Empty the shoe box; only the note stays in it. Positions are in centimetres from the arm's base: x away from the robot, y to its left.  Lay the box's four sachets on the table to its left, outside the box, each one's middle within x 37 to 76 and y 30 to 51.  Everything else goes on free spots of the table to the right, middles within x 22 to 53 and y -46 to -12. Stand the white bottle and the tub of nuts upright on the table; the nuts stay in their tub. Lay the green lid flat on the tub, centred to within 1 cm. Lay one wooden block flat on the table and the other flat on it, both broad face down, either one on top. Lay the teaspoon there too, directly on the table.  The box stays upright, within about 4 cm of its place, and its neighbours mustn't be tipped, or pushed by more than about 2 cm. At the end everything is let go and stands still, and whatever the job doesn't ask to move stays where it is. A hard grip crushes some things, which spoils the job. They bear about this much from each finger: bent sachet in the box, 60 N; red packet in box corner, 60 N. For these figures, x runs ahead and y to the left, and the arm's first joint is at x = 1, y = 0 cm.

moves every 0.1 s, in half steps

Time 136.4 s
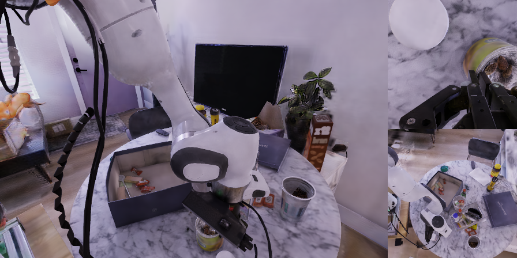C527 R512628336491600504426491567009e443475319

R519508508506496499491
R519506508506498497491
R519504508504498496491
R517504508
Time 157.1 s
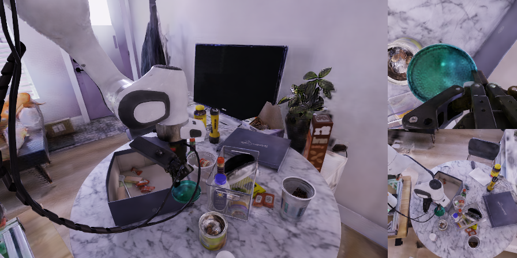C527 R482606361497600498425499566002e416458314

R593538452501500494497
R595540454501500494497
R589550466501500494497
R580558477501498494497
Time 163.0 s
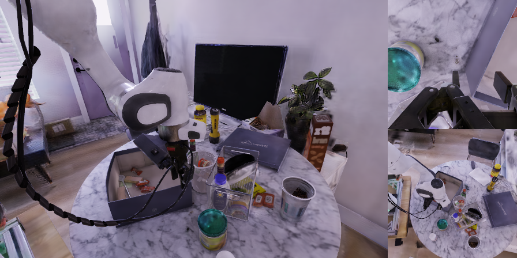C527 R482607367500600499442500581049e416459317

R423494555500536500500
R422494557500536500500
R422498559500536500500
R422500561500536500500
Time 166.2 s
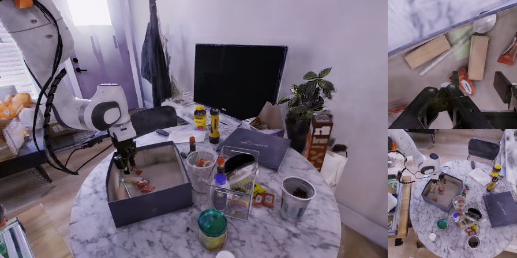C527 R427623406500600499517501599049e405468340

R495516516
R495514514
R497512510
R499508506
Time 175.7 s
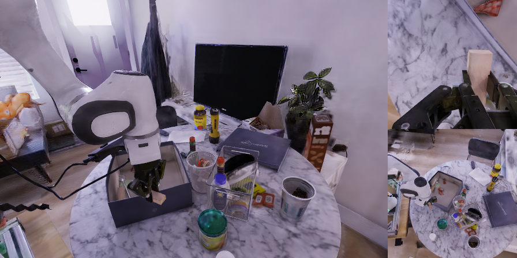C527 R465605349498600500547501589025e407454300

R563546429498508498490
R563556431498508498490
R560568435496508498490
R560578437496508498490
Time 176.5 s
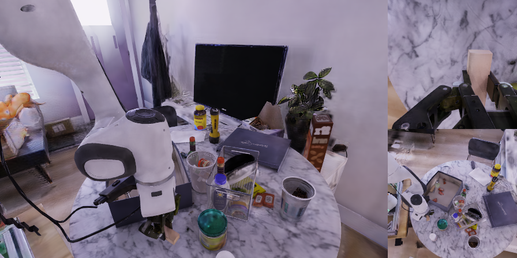C527 R474623332499600502555499584025e420460316

R530592497494502497490
R526580502
R524568504
R524556506
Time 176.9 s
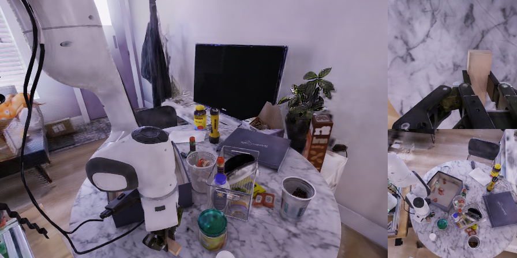C527 R475632331499600500556501583025e430467322

R523548508
R521542508
R519538508
R517536508
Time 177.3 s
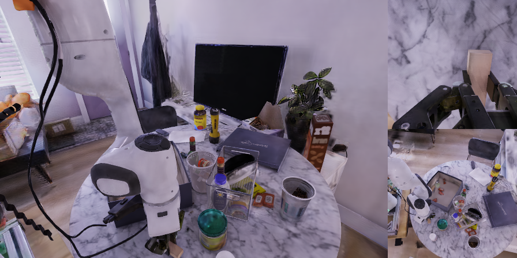C527 R475636331499600500555501583025e434470323

R517534508
R517530508
R517528508
R517524508
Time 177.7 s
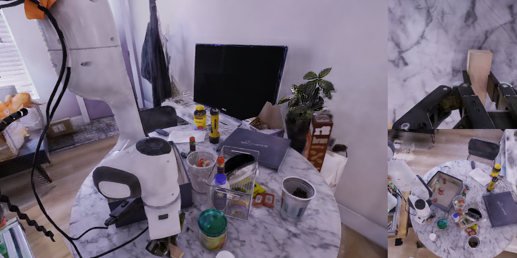C527 R476638331499600500555501583025e437472324

R516522505
R516518505
R516518505
R515516507
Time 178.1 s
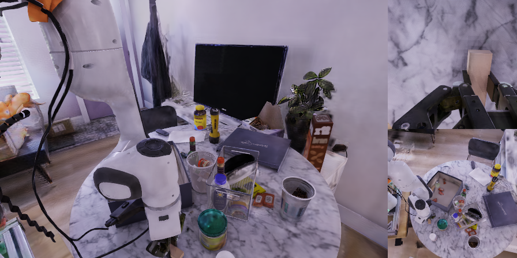C527 R476639331499600500555501583025e438473324

R515516507
R514514505
R508512503
R504508500
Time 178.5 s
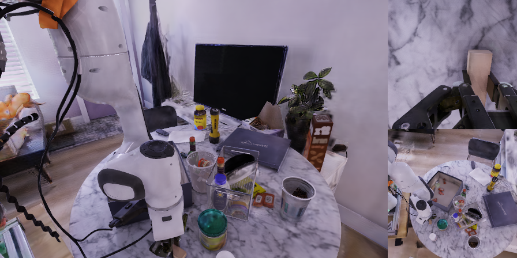C527 R477641332500600500555501583025e439474325

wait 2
R500496500
R500494500
R498494500
R498494500
R498494500
R498494500
R498494500
R498494500
R498494500
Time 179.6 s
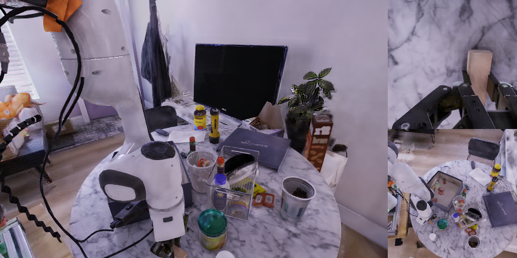C527 R478641332500600500555500583025e440475325

R498496500
R496496500
R496498498
R496500500
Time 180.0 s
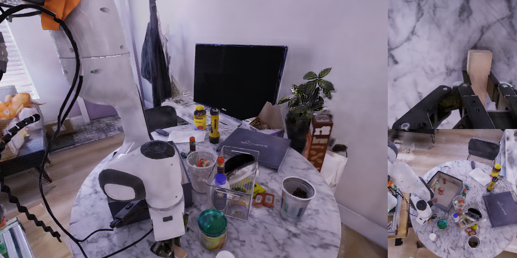C527 R478641332500600500555500583025e440475325

R496500500
hold
hold
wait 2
R500500502500502502520
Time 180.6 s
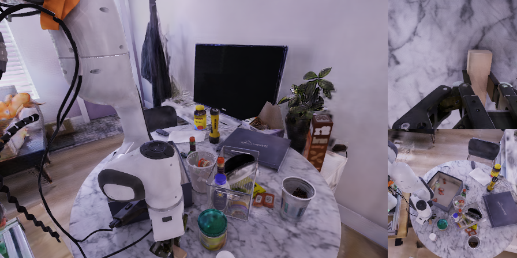C527 R477641332500600500555500583025e439474325

R500498502500502502520
R500496502500502502520
R500496500500502500512
R502474500
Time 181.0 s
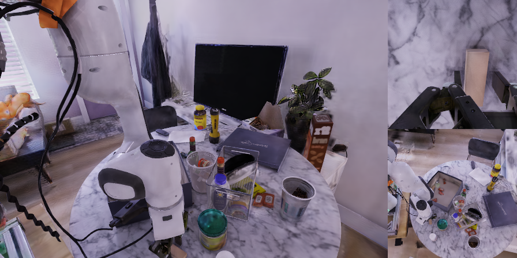C527 R478640332500600500555500583045e438473325

R500452498
R498408502500502502522
R493370507500500502522
R477350534502500500519
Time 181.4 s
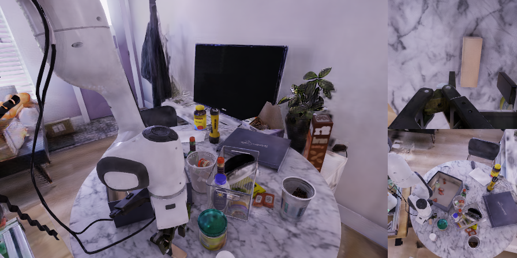C527 R480629332500600498554502584061e428467323

R455344556504500500510
R439374571
R435406574504502502500
R441436573
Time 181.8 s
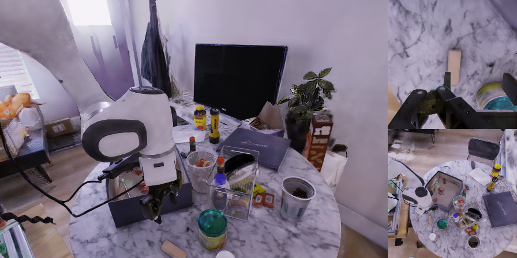C527 R473611343499600500552501586067e412456308

R453454572500500500500
R459470573
R463480577
R464490581498500498500
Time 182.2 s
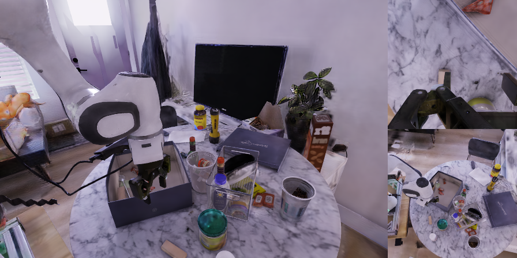C527 R464606354498600501551500586067e408454303

R468496583
R472502586496500498500
R472508588
R474518590494500497500
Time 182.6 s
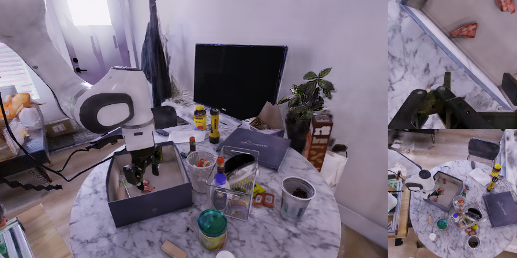C527 R457605366498600502548499588067e407454306

R476526590494500497500
R476536590494500497500
R478544590494502497500
R480552589494502497500
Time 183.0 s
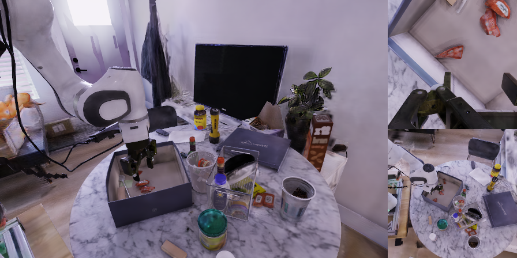C527 R450607378498600502546500589067e406456314

R482560589494502495500
R486568583496502496500
R491570574496502496500
R496568564496504496500
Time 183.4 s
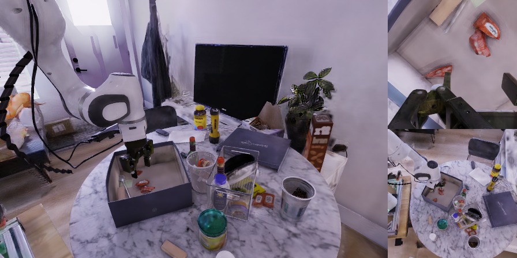C527 R445613388497600500545501589067e406460325

R504564549498504496500
R508560539498504496500
R511554529
R514548525
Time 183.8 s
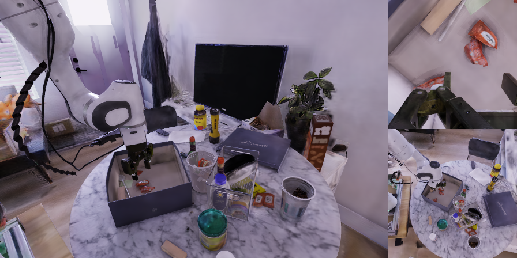C527 R444619391498600499546502589067e406463332

R514544523
R514540521
R514540519
R514538519
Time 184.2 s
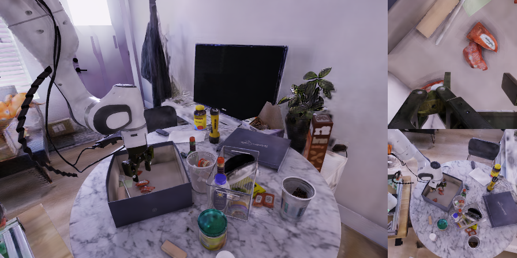C527 R443622393498600499546502589067e406465336

R514534517
R515530515
R515526513
R515522513
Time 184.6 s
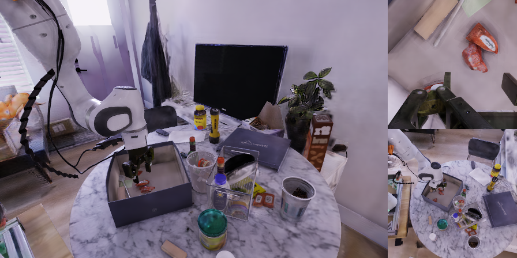C527 R443623393498600498546502589067e407466337

R515520513
R515520513
R513518509
R509514507
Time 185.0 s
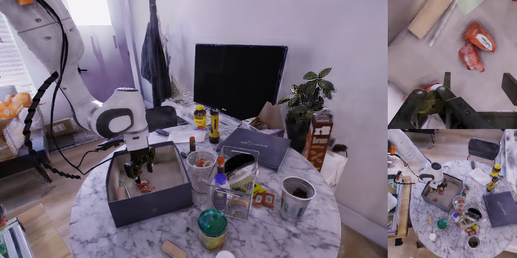C527 R445625394499600499547501588067e408468339

R506508505
hold
hold
R498494500
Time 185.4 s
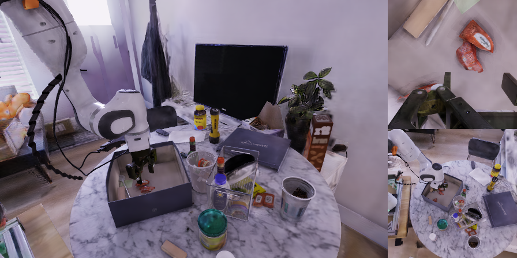C527 R446626395499600499547501588067e408469340

R498494498
R498496498
R498496498
R498496498
R498496498
R498496498
R498496498
R498496496
R498496496
R498496496
R496498496
R496498496
R498498496
hold
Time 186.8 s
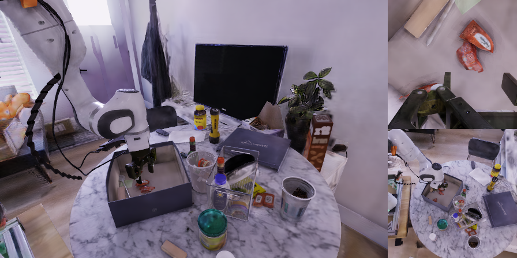C527 R445626395499600499547501588067e408468340

hold
hold
hold
R498526504500504500500
R495546506500510500500
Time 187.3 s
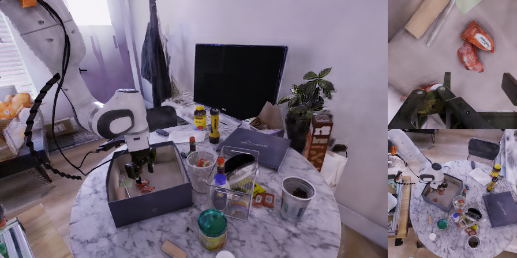C527 R445626395499600499547501588067e408469340

R495554508500510498500
R499564508500508498500
R503564508
R507560511
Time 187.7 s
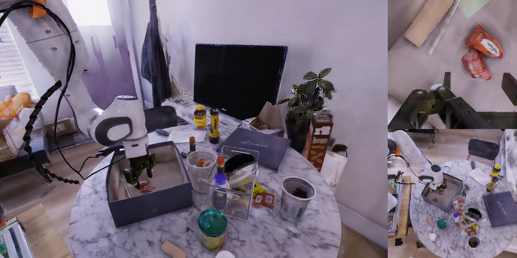C527 R443632394498600499550501586067e409471344

R511554515
R510546517
R508542517
R507540515
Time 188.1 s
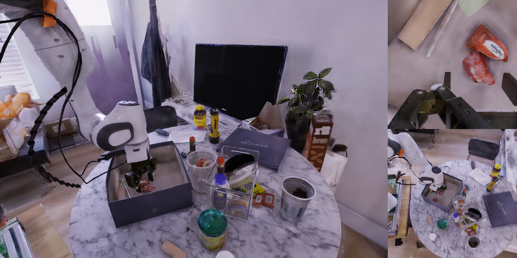C527 R444636394499600499551501586067e411474347

R507538513
R507536513
R507530513
R507526515
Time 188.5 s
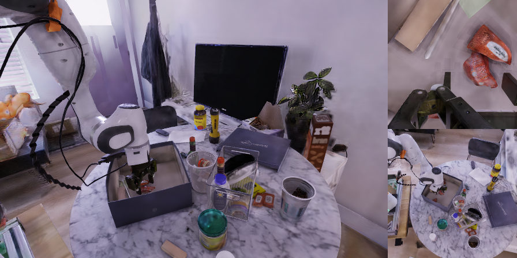C527 R444638393499600499551502586067e411476348

R507522515
R505520514
R505520512
R505520512
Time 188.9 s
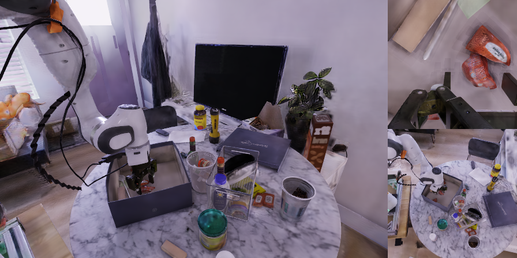C527 R444639394499600499551501586067e412477349

R505520511
R505516509
R504510504
R502502502
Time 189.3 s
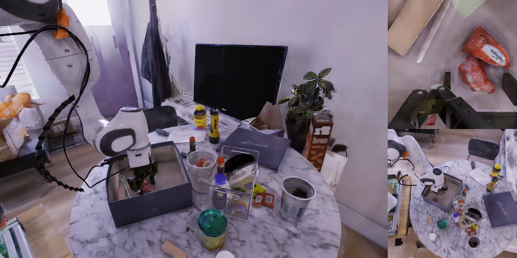C527 R444642395499600499551501586067e413479351

R500498500500500500460
R498496500500500500460
R498494498500500500460
R498496498500500500460
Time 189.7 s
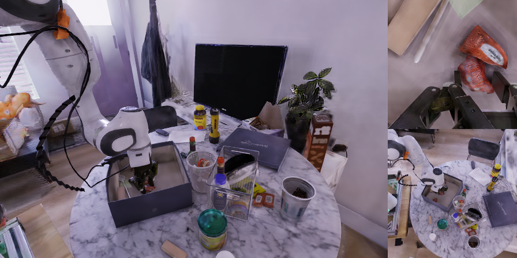C527 R445641396499600500551500586040e413479351

R497492494500500500460
R497494494498500500464
R497496494498500500470
R497496494498500500471
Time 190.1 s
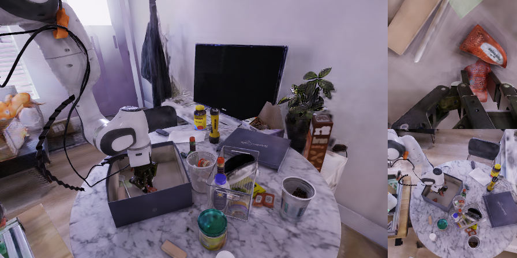C527 R445641396499600500551500586028e412479351

R497496494498500500471
R497496494
R497496494
R497496494
R497496494
R497496494
R497496494
R497496494
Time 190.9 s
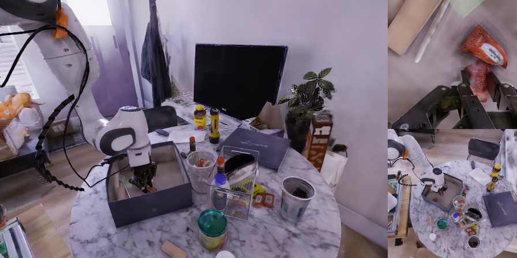C527 R445641396500600500551500586028e412479351

R497496494
R497496494
R498496496
hold
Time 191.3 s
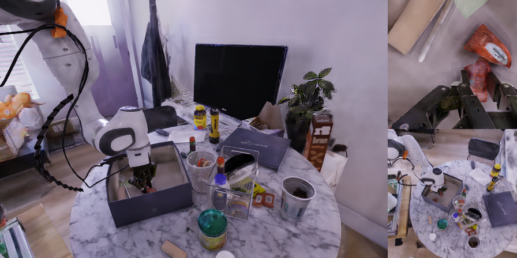C527 R444641395499600499551501586028e412478351

hold
R500498504
hold
hold
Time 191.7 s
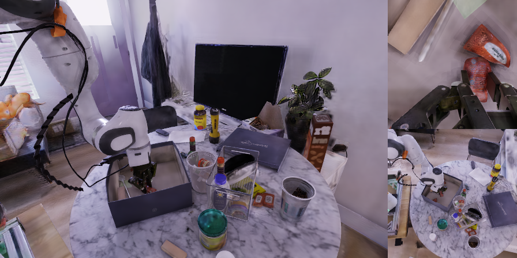C527 R444641395499600499551501586028e412478350

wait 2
R506498497
R513494493
R515476491
R517458490
R513436491
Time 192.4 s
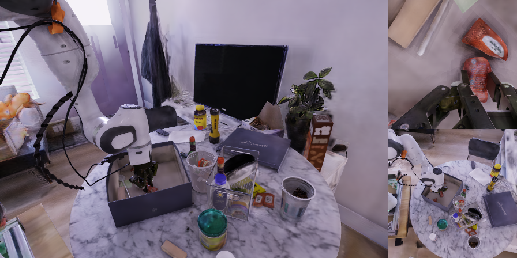C527 R446638394500600499552501586028e411476348

R507422495
R483396514502496500490
R461376533
R434376558502492500490
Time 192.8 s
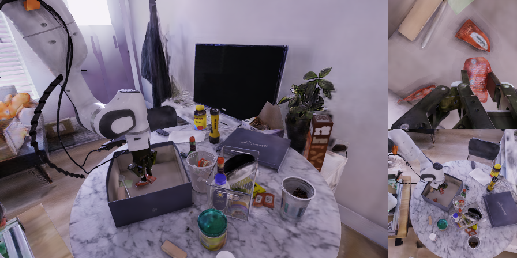C527 R445624397500600499550501587028e407468340

R417382575502490500490
R419408573500490500490
R431432570500492500490
R446454567500494500490
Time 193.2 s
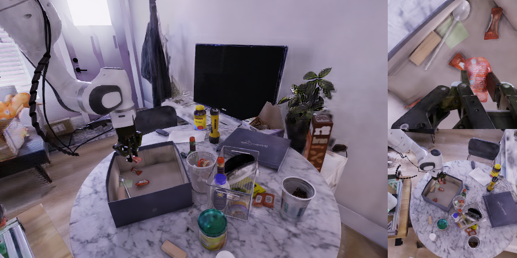C527 R431609408499600500546501589028e400462332

R456466568498494498490
R455474570498492498490
R451476576498492498490
R445482579500492498490
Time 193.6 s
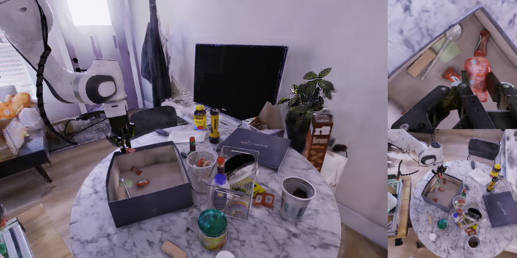C527 R423604416499600499543501590028e398462331

R442488583500492498490
R442498585498490498490
R444508587498490498490
R444518589498490498490
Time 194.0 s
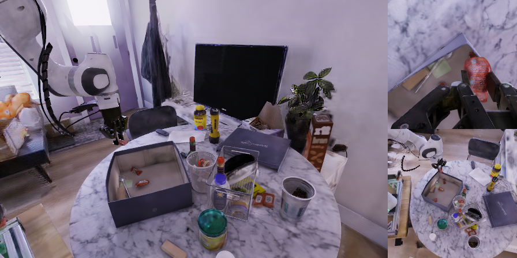C527 R413600425499600500539501592028e395463334

R443528591498492498490
R444542589498492498490
R444554589498492500490
R450574582498492500490
